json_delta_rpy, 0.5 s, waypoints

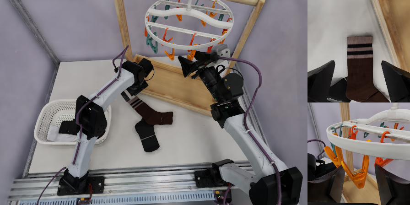R 360 -167 412, 82 47 33, 51 -86 -1, 54. L 416 66 102, 39 31 -87, 65 -76 2, 85. Camera -126 -29 888, 52 -1 -85, -5 -100 -2

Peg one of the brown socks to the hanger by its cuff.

{"left": {"position": {"x": 9.4, "y": -3.1, "z": -38.0}, "rotation": {"roll": -5.2, "pitch": 8.1, "yaw": -0.6}, "grip": 1.00}}
